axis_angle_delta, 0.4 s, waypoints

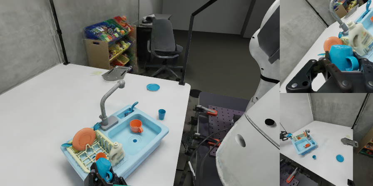R 487 323 171, 69 -71 -11, -58 -46 -67, 55. Camera 289 549 640, 26 -78 -57, -95 -32 0

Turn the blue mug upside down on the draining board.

position: 0.9 0.5 -0.4; rotation: -0.71 0.70 0.11 33.1; gripper: 1.5
